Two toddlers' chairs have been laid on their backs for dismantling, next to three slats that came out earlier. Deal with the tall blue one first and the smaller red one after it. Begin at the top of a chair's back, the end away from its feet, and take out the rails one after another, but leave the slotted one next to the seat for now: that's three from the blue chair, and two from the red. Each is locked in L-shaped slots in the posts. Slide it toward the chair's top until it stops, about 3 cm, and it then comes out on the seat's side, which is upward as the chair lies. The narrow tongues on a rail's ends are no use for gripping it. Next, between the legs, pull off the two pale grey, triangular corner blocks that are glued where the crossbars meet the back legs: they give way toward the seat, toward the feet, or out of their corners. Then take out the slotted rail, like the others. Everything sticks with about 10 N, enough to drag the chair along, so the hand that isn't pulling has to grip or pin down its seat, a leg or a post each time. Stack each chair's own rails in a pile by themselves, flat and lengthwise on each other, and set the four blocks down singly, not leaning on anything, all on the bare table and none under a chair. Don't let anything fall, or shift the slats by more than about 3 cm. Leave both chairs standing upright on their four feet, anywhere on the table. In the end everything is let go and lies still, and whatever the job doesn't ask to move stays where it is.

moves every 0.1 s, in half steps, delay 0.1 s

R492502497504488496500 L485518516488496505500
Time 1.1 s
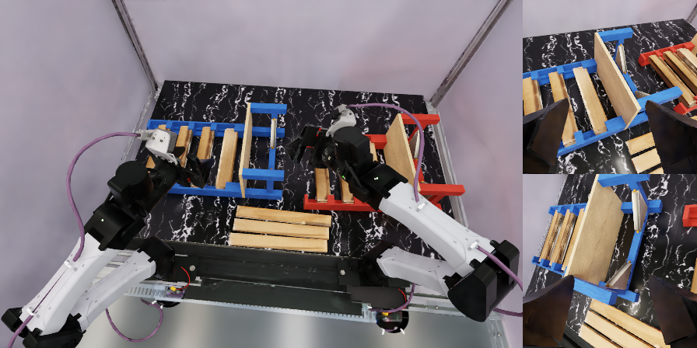C560 R524669365455536581584549525087 L459657352545510589589490456086

R485504495507476493500 L471534534475492511500
R478506493512464489500 L456550550464488516500
R472504493516456488500 L454550554458490516500
R473498497518464490500 L473528532471498510500
R469494495519462491500 L474524528474502510500
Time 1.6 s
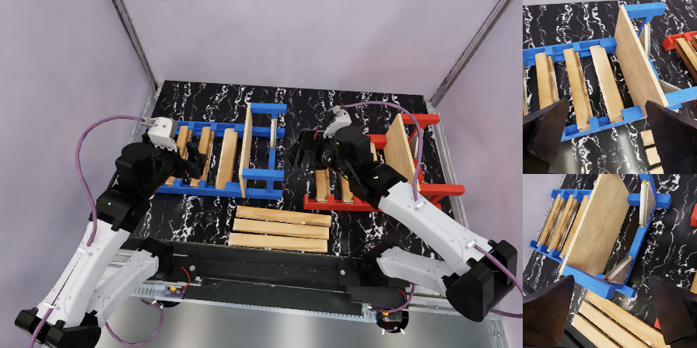C560 R523671364446538575582545536087 L451666361534531589594490467086

R468492494522460491500 L468522531474502510500
R473492497520464493500 L470514532478502509500
R473494497520462493492 L458518540475498511500
R472496496520460493492 L461528537472500511500
R473494497520464496494 L460522536474500510500
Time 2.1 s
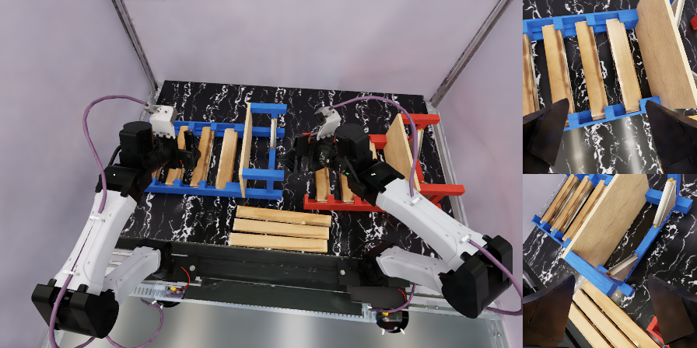C560 R519672362434537565575537555083 L444675368528552581596490473086

R472494496522462494492 L452520540477500510500
R472492496523462496492 L450522540474500510500
R475494496523462496494 L452522540477500510500
R475494496523462496491 L448526541474500510495
R473492494524460497492 L447530539474500510495
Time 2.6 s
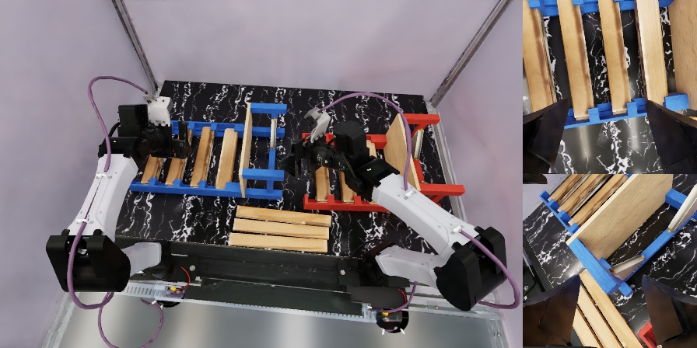C560 R515675361424537553564530571071 L434684376521569569597491480086

R473492494524462497494 L444528539474500510500
R472490496524462497492 L442532541471500510500
R472490496526460499492 L440534538471500510500
R472486496524460500494 L438532539471500510500
R473482497525460501500 L434538537470498511500
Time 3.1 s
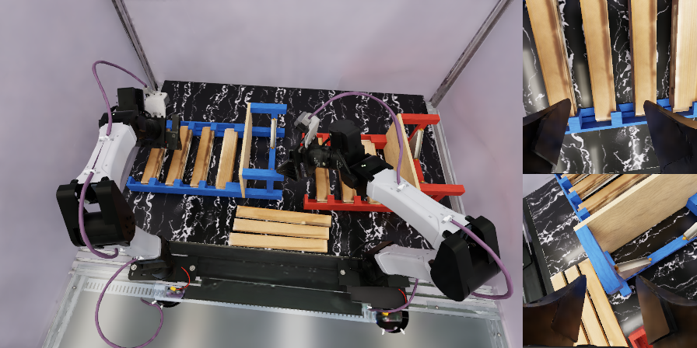C560 R512679358416538538549523584057 L423693385516582554598492484082

R470478497528460502500 L433540533467496514500
R472474498530460503500 L433540530467496514500
R470472500530460503500 L436542525467496514500
R472472498528462504500 L442538516468496512500
R475474499525466504500 L450532510471496512500
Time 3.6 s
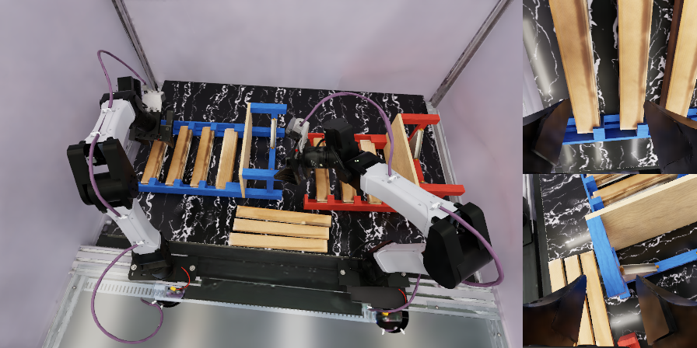C560 R509682357411538523531516594057 L413703394510592537599495488082

R479476497522470504500 L456526504474498510500
R483474499518478505500 L468512497483498507500
R483474499515478505500 L475508493484498506500
R485478498514480504500 L479508492487498506500
R485478498512480505500 L482508495487498506500
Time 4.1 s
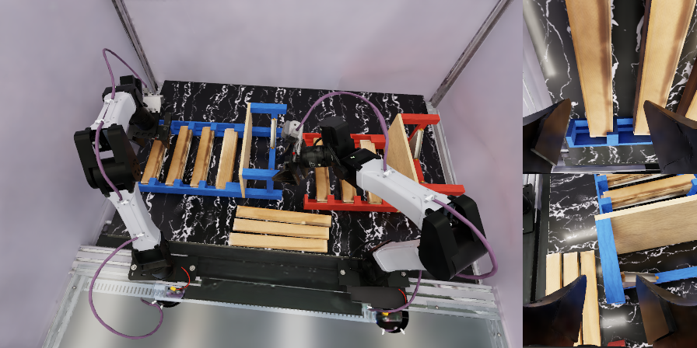C560 R507683356408536515519508598057 L407710397505597526599497489082

R486480496511482503500 L483512496488498505500
R487480498511484503500 L485512495487498503500
R486480499510484502500 L486508496490498504500
R486480499508484503500 L485508498490498504500
R489480499508486503500 L488504495490498504500
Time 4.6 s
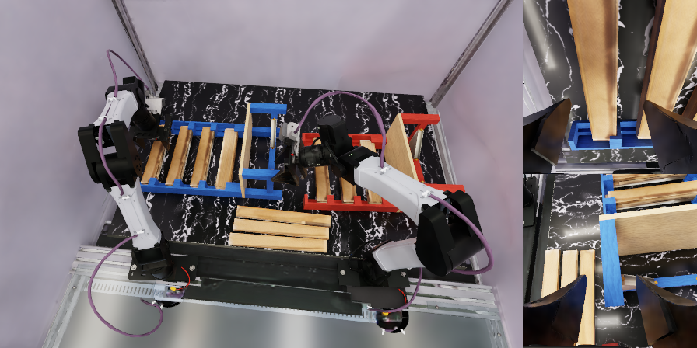C560 R506683356407537510512504599057 L406713397504598520599498490082

R490480498507488505500 L488498495493498504500
R492478497505490503500 L489494494
R492478500504492504500 L491490492
R492478500504492504500 L492490494
R492478500504494504500 L492490494
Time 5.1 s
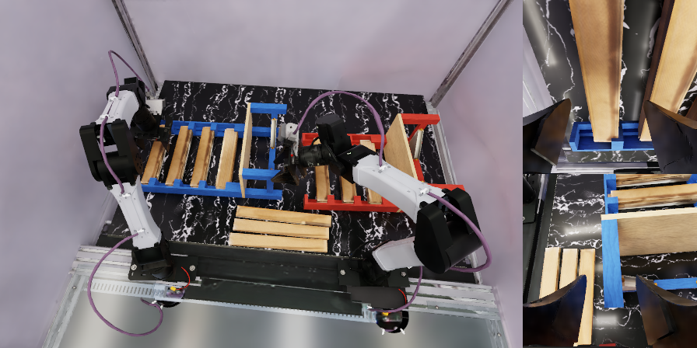C560 R505684356407537508509503600057 L405715397503598518600499490082

R493480501504494504500 L493492495
R496486498 L493496495
R499494499 L496500496
L497500497
hold
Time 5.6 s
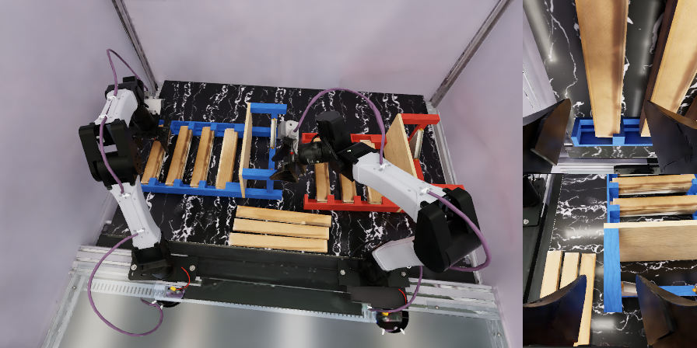C560 R504681356406534505506501600057 L404714397502599517600499491082

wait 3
R499520501 L500522503
R500536503 L500538503
R500548503 L500550503
R501546501 L501546499
R501544499 L500544497
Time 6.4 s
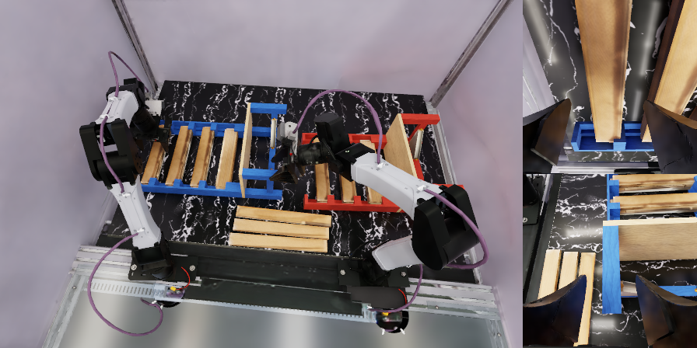C560 R504684356406535505506502600057 L404717397502599517600500491082

R501536499 L501538499
R501536499 L500538497
R501538499 L502538496
R501536499 L502536496
R501534499 L502536496
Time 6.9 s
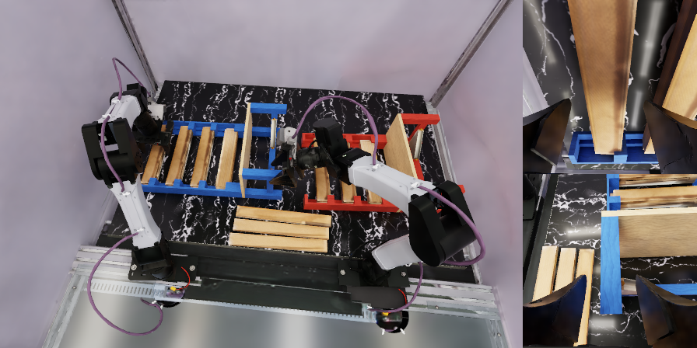C560 R504688356406535505506502600057 L404721398502599517600500491082

R503534497 L500534494
R503530497 L500532494
R503526497 L502526493
R503520497 L502520493
R504518496 L502516493
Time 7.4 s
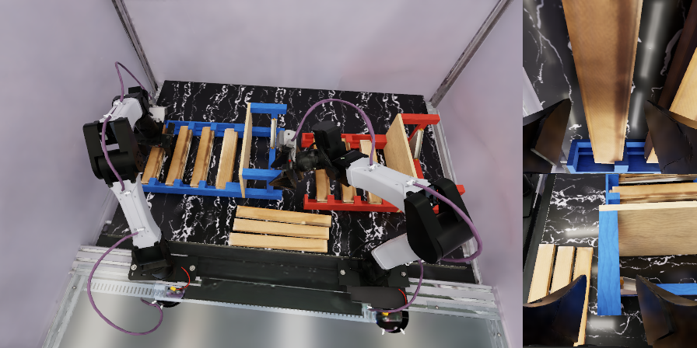C560 R504691357406534505506501600057 L404725398502598517600500491082

R503518495 L500516492
R505520493 L502516490
R503516495 L502514490
R501508499 L502506496
hold
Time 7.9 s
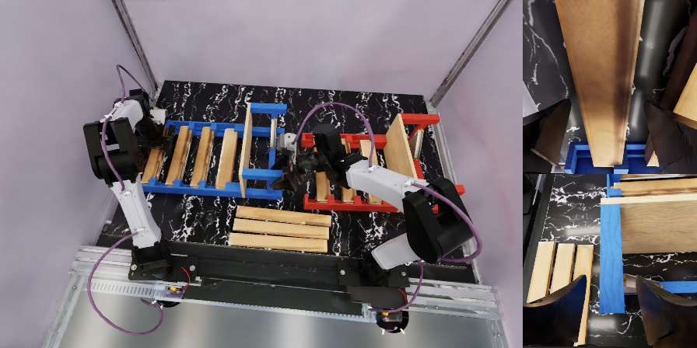C560 R504693356406535505506502600057 L404726397502599516600499491082

hold
hold
hold
hold
R501502499499502499460 L500498500500502500460
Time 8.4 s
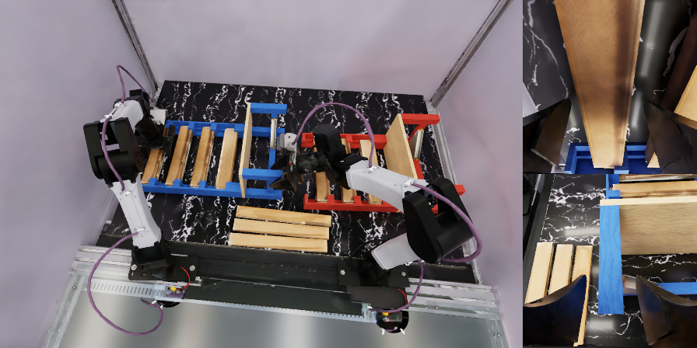C560 R504693356406534505506501600057 L404727397502599517600500491082

R501502499499502499460 L500500500500502500460
R501502499499502499460 L500500500500502500460
R501500501499502499477 L503500500500500497460
R501500501499502499478 L501500499499500499460
R501500501499502499478 L501498499499500499460
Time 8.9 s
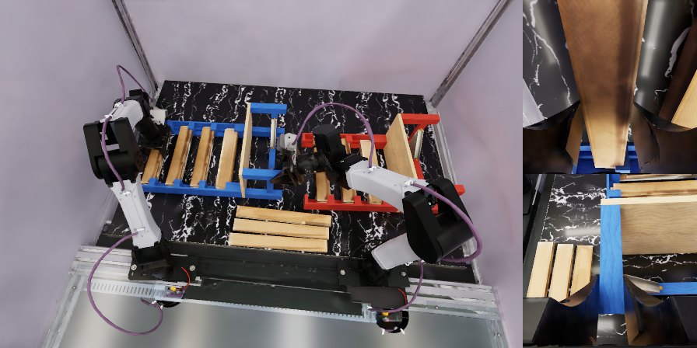C560 R504693356406534505506501600023 L404727397501599517600500491047

L484500500500500503490
L469500501500500506490
L452500503501500510490
L437500505501500513490
L422502505500502518490
L407502507501502523490
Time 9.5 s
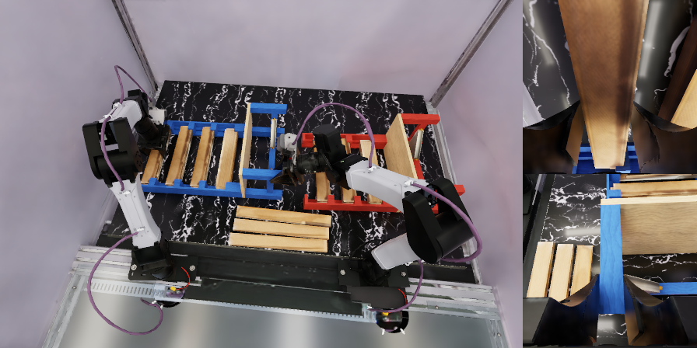C560 R504693356406534505506501600023 L404727397504598517600497491046

L390502509501502528490
L375502510502502536490
L372502509503502537490
L369502509503502540490
L385502509504502534490
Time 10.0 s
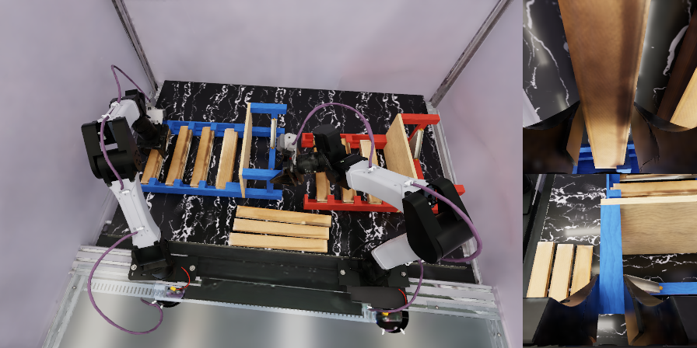C560 R504693356406534505506501600023 L404727397508598516599493491046

L398500508504502531490
L407500507504502529490
L415500506503502527490
L420500507503502524490
L427498506503502521490
L433498506502502520490
L439498506502502517490
L445498504503502516490
L446498505503500516490
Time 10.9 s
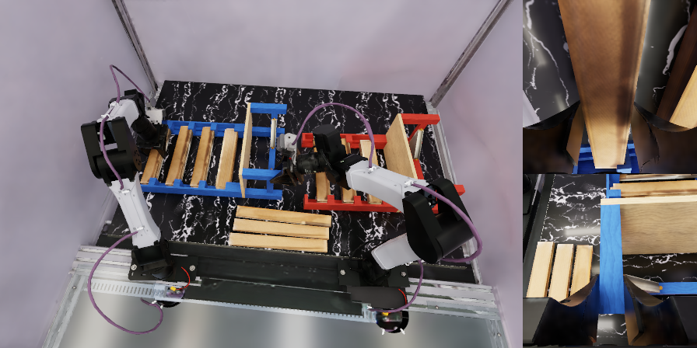C560 R504693356406534505506501600023 L404727397509598516599492491046

L446498505503500516490
L445498504503500516490
L445498504503500516490
L445498504503500516490
L445498504503500516490
L445498504503500516490
L445498504503500516490
L446498505503502516490
L445498504503502516490
L445498504503502516490
L445498504503500516490
L445498504503500516490
L445498504503500516490
L500500500500500500490
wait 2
L494500500
L479500500501500507490
L462502502501500513490
L446502502502500517490
L432502504501500523490
L415502506502500530490
L399502507504500534490
L382504509503502540490
L368504511504502544490
L351504512505502551490
L352504511505502551490
L352504511505502551490
L352504511505502551490
L352504511505502551490
L352504511504502550490
L352504511504502550490
L352504511504502550490
L353504513505502551490
L353504513505502551490
L352504511505502551490
L352504511505502551490
L353504513505502551490
L352504511505502551490
L500500500500500500490
hold
L494500500
L492500500
L474502501501500507490
L457502503501500513490
L442502504502500520490
L425502505503500524490
L407502507502500530490
L392504508504500534490
L375504510505500541490
L359504510504502547490
L342504512505502551490
L344504511505502551490
L345504512505502551490
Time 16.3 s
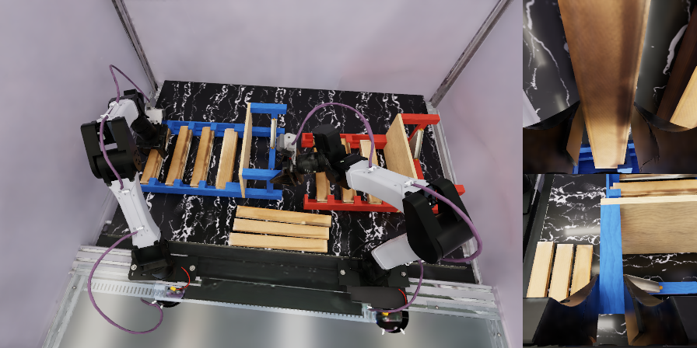C560 R504693356406535505506501600023 L403727397509598516599492490046

L341504513505496557490
L369502512501500550490
L353502513502500557490
L353502513502500557490
L353500513502500557490
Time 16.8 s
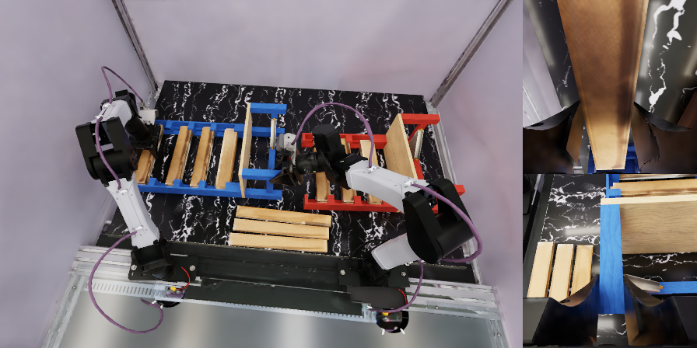C560 R504693356406535505506501600024 L396727397505598517599497490046

L353500513504500558490
L355500514502500557490
L355500514504500558490
L355500514502500557490
L353500513504500558490
L353500513504500558490
L355500514504500558490
L355502514504500558490
L355502514504500558490
L353500513504500558490
L353500513504500558490
L500500500500500500490
hold
L494500500
L492500500
L497468500
L503434500
L510400496500504503490
L514368498503508503490
L522386483505524503490
L529406466507538502490
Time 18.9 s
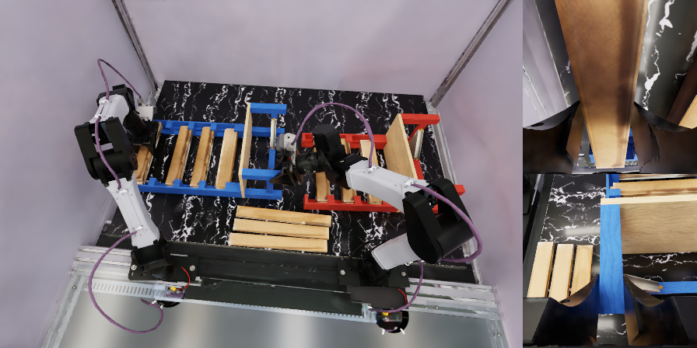C560 R504693356406535505506501600024 L396720397506599514599495489046

L534426445508552503490
L535438428508562506490
L538450416508566506490
L543458419508564503490
L547462423511564501490
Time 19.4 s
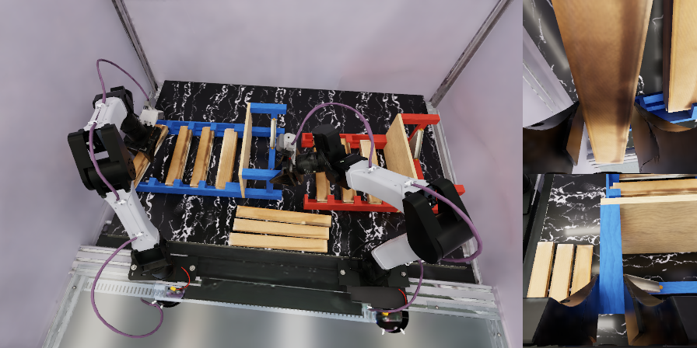C560 R504693356406535505506501600024 L400714384509599512593496463046

L550466426511562498490
L545468454513548497490
L549472456514548495490
L552476451513550494490
L548482455510542494490
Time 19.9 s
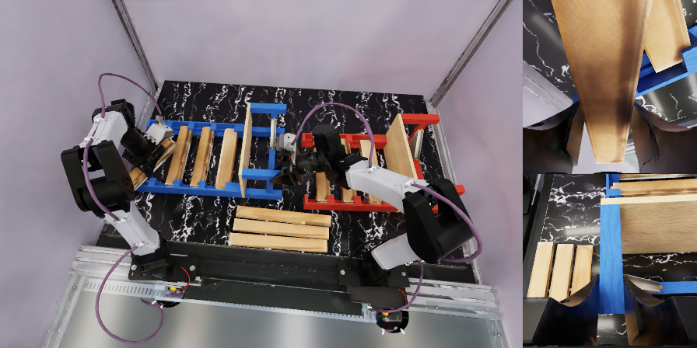C560 R504693356406535505506501600024 L404712370512599510578497437046

L550478445509544492490
L552480441510548494490
L548486449507540493490
L552486441507546493490
L550490439507548493490
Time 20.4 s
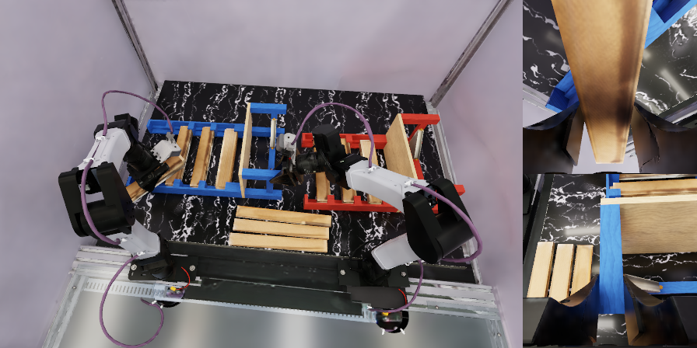C560 R504693356406535505506501600024 L408711358514599509561499420046

L546494449506540492490
L547498442506544492490
L549502441506548492490
L552522429503556495490
L554530428502560496490
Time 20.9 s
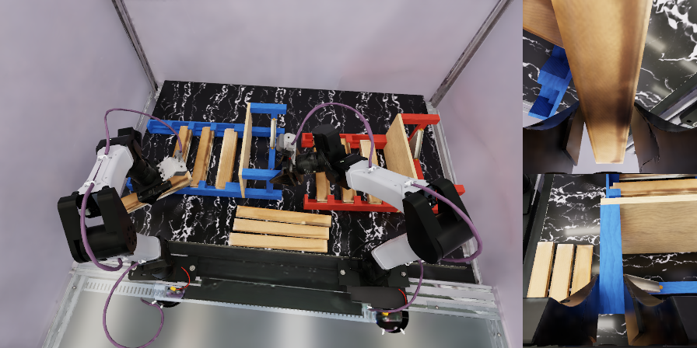C560 R504693356406535505506501600024 L413713347516598508539501408046

L542522454500546494490
L533528468500542497490
L527532482501538499490
L527534482503536500490
L520532490504526499490
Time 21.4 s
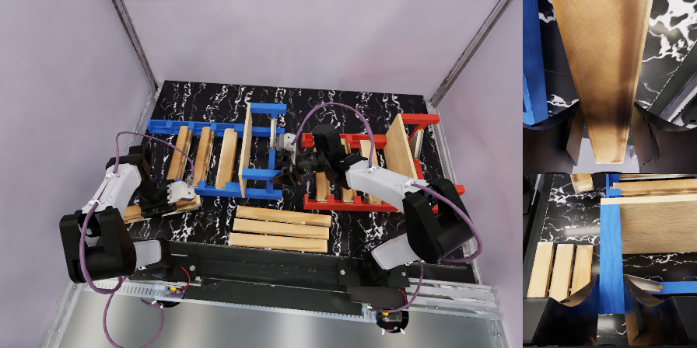C560 R504693356406535505506501600024 L417720337518598501513499401046

L513524502506514500490
L509522508507508499490
L511520506504506499490
L511520503
L511518501
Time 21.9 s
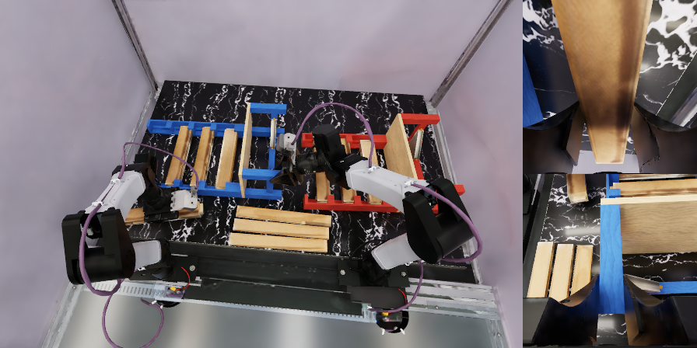C560 R504693356406535505506501600024 L418725337517598502506501400046

L511518501
L511518501
L511512498
L511508498
L511502501
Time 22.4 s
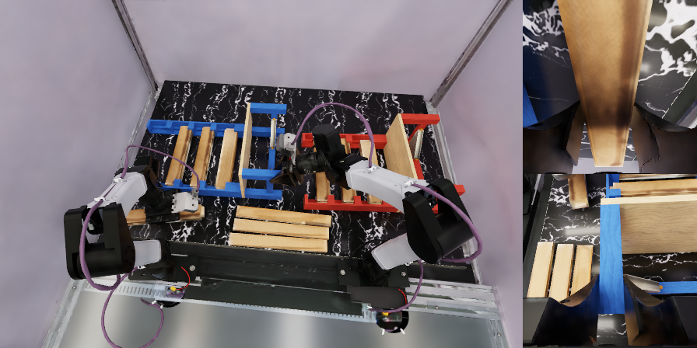C560 R504693356406535505506501600024 L418728337517598502506501400046

L511502501
L511502498
L511502498
L511502498
L510502496
L509500498
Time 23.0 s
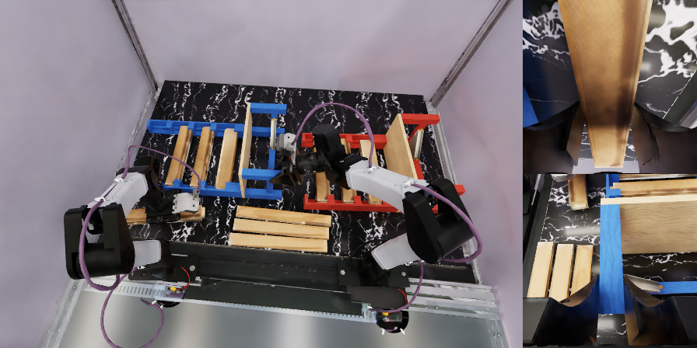C560 R504693356406535505506501600024 L419728337517599501504501400046

L507502496
L507502496
L506500498
L506500498
L506502498
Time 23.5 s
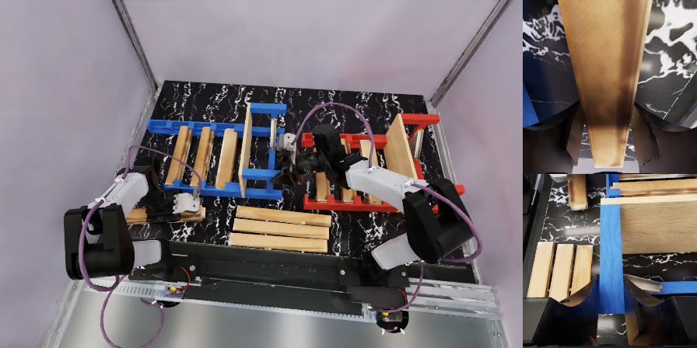C560 R504693356406535505506501600024 L419728337517599502503501400046

L504502499
L504502499
L504502499
L504502499
L504502499
L504502499
L504502499
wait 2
L503502497499500499524
L503502497499500499524
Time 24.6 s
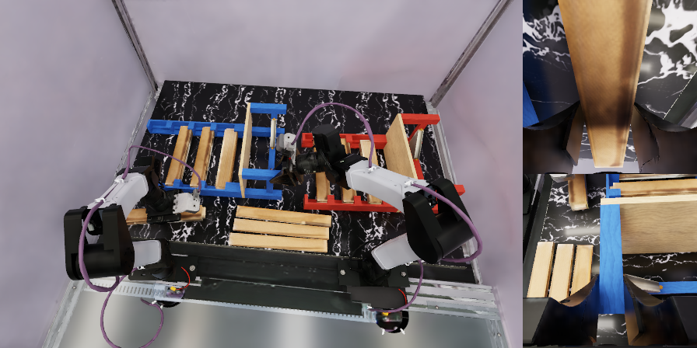C560 R504693356406535505506501600024 L419728337517599502504501400046

L503502497499500499523
L500502492
L499504490
L499504490
L499504490
L498468491494496500500
L499434493494492500500
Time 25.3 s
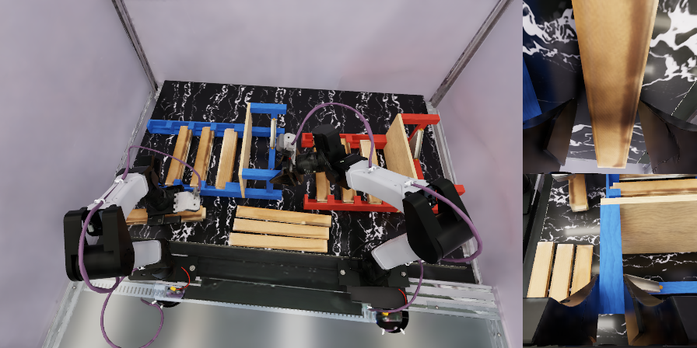C560 R504693356406535505506501600024 L420728338518598504504503400068

L498420510496476501500
L491414538502462506500
L490428555502450509508
L489442560497444508508
L489452574497440508510
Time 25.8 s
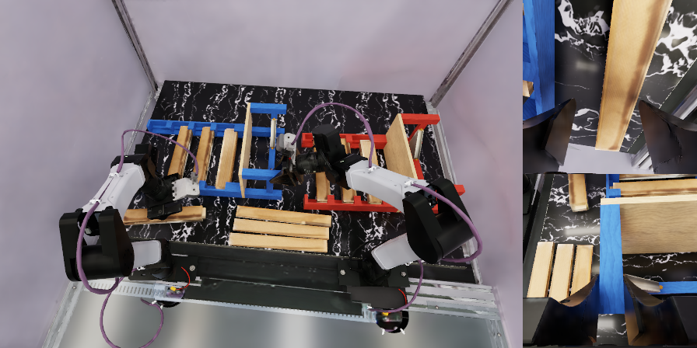C560 R504693356406535505506501600024 L422718342521598505520501402073

L487456584501438510505
L486462593502438511500
L484466600503438513500
L482472609505436514500
L481474611506436516500
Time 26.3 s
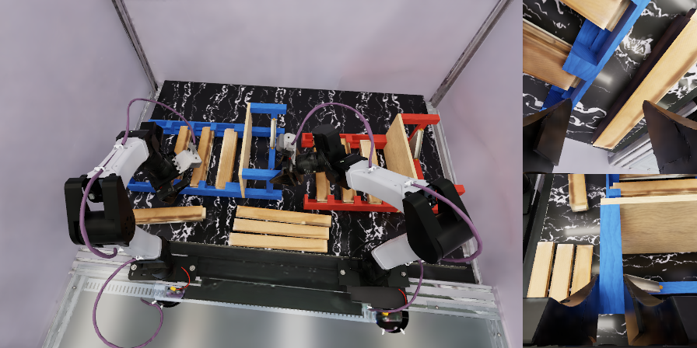C560 R504693356406535505506501600024 L424714355521598505552493415080

L479476612509436516500
L481476614510436518500
L481478614510436518500
L481480614510436518500
L481480611510436518500
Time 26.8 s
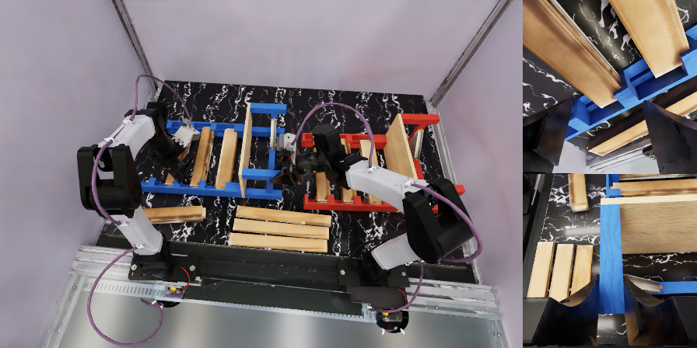C560 R504693356406535505506501600024 L425714372517598508578492438080

L480480606510436518500
L480480601510436518500
L479480594509436516500
L479480575507440517500
L478480560506444516500
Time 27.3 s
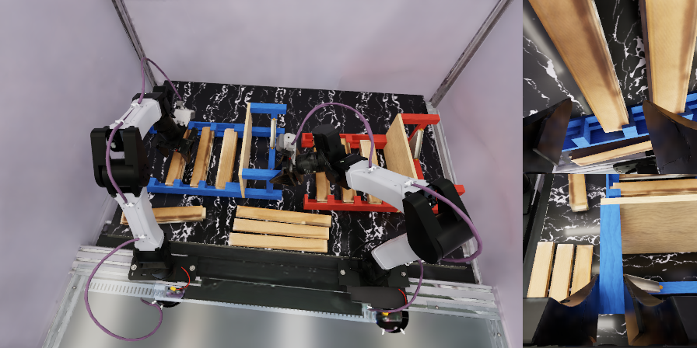C560 R504693356406535505506501600024 L426716389511598514595493469080

L476500540505458517500
L474516528506472516500
L475524523506482516500
L473528521509490516500
L473526521507494517500
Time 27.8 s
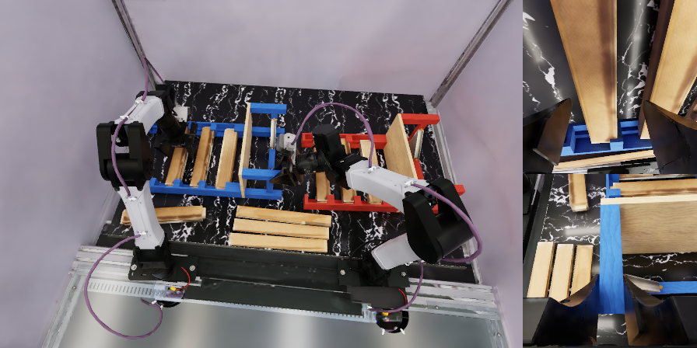C560 R504693356406535505506501600024 L427719392509599513599493489080

L472522522510496518500
L472516525510496518500
L473514524510496518500
L472512525510496518500
L473512524509498516500
